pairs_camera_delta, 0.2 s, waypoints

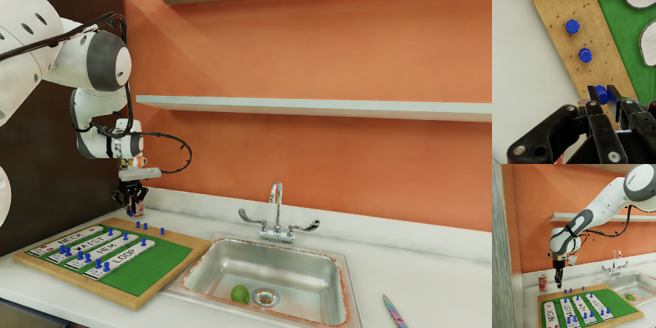R -441 180 920, -5 98 18, -70 9 -71, 12. Camera 532, 5 -99 -16

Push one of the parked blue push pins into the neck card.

position x=-20 y=-20 z=-20 rotation rx=-1.3 ry=-0.7 rz=-0.1 grip=-12
